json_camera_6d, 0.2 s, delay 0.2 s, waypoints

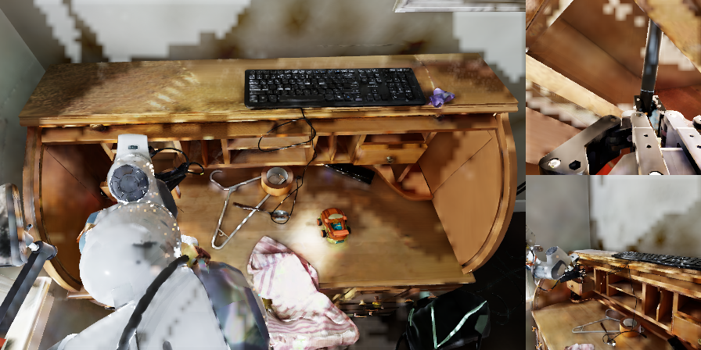R -373 -39 844, -36 -16 92, -69 70 -15, 12. Camera 1082, 0 -57 -82
{"arm": {"position": [-0.373, -0.039, 0.844], "rotation": [0.620, 0.692, 0.369, -0.695, 0.703, -0.151], "gripper": 0.012}}

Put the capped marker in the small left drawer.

{"arm": {"position": [-0.374, -0.041, 0.844], "rotation": [0.619, 0.696, 0.364, -0.698, 0.700, -0.150], "gripper": 0.000}}
